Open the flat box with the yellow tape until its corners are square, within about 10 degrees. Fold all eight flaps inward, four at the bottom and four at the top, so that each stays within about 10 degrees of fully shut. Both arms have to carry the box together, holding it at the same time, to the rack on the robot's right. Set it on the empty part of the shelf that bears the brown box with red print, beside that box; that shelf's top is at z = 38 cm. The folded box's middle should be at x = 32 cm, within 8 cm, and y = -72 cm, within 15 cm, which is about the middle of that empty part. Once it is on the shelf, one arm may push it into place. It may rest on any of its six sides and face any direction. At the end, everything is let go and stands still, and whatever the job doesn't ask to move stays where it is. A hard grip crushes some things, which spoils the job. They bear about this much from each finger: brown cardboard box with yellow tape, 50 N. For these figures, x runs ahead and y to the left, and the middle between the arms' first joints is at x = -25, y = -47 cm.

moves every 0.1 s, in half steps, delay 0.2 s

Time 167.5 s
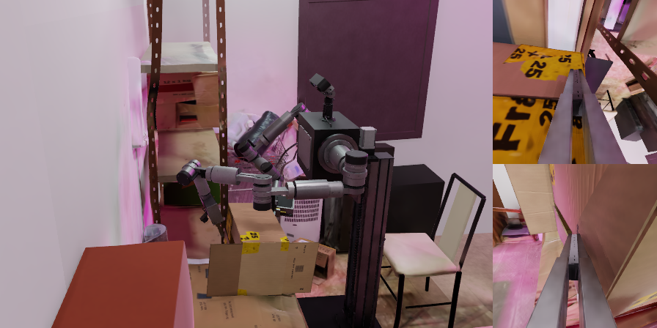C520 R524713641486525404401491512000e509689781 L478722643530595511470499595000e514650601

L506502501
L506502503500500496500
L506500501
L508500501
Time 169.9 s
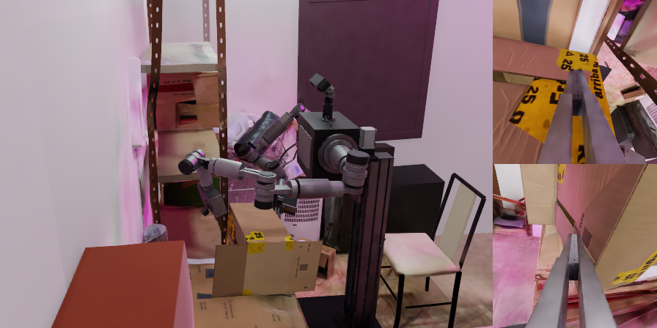C520 R529714655484520403405471510000e511694794 L477709632523597509459501591000e516642588

R501502514499498506500 L495486487
R499502512499498506514 L496486485498496502500
R495502513499498510506 L496482481498496504500
R492502515499498510500 L494480479497496506500
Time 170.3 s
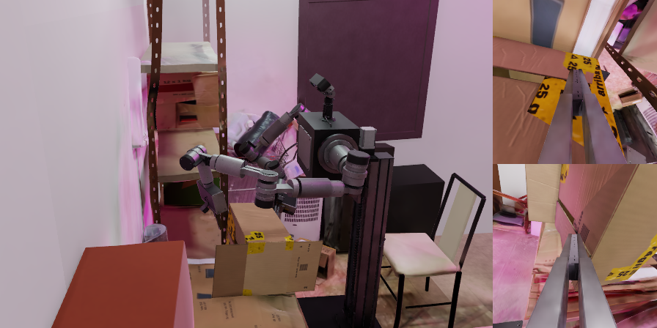C520 R528714658484519403407465508006e511694799 L476706628520598508456502590000e518640584

R492502515499498510500 L494482477498494504500
R492502515499498510500 L494482477498494504500
R492502515501498510500 L496482479498496504500
R492502515501498510500 L496480479498496504500
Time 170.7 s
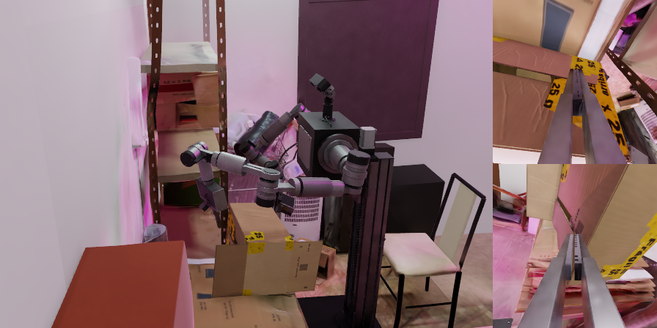C520 R526715661484517403409458508003e511693802 L476702624517598507453502588000e519637582

R497500510499498506500 L498488486
R497500506499498506509 L498490486498496504500
R496500504499496508509 L498488480498496504500
R494500503499496510500 L499484474498496502500
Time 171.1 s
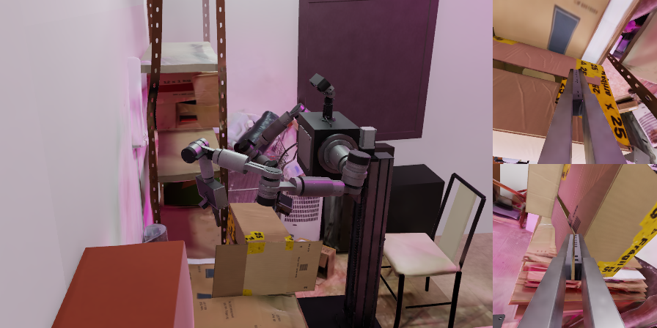C520 R525715663484516403411454507007e511693805 L475700621515599506450503587000e520636579

R494502503499498510500 L499484474498494502500
R494502503499498510500 L499486476498494504500
R494502503499498510500 L499486476498496504500
R494500503499498510500 L499486476496496502500
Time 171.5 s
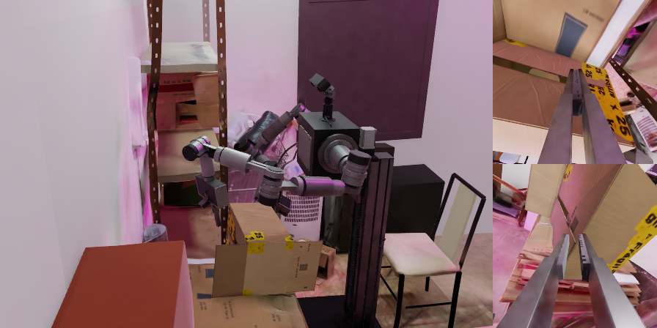C520 R524715664485514402415447505011e511693806 L475696615513599504447503585000e522634576

R496500504499498506500 L498490486
R496500502499498506512 L500492484498498502500
R496500500499498510512 L501490476
R496500498501498510505 L501488472498496502500
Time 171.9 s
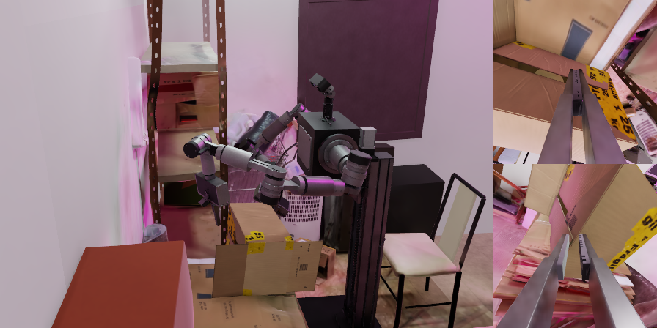C520 R523715664486513402419442504021e511693807 L475694611512599503446504584000e523632574

R494500497501498510500 L501488474498494502500
R494500497499496510500 L501488474498496502500
R496500500499496510500 L501488474496496502500
R494500499499498510500 L501490474496496502500
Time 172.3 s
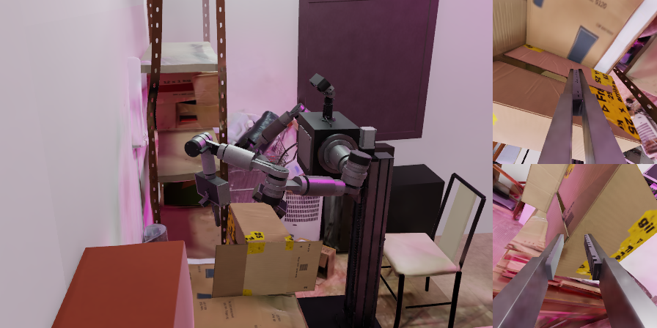C520 R521716664487512402423436503023e511693808 L476691605511599501443505582000e525631571

R496500500499498506500 L500492482
R496500500499498506513 L502492482498498502500
R496500498499498508513 L502490478498496502500
R496500498499498510505 L501488474498496502500
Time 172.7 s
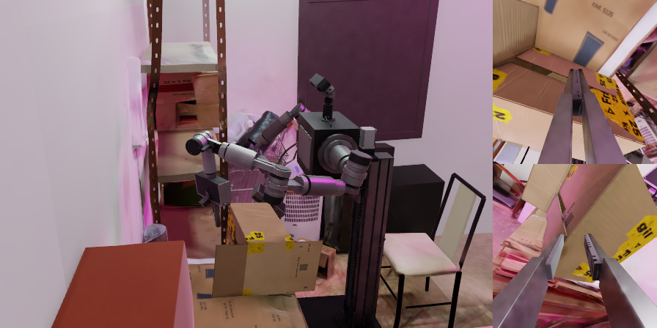C520 R520715664487511401426432502031e512693808 L476690602511599500442506581000e526630569

R496500500499498510500 L501488474498496502500
R494500499499498510500 L501488474496496502500
R494500497499498510500 L501490474496496502500
R494500497499496510500 L501490474498496502500
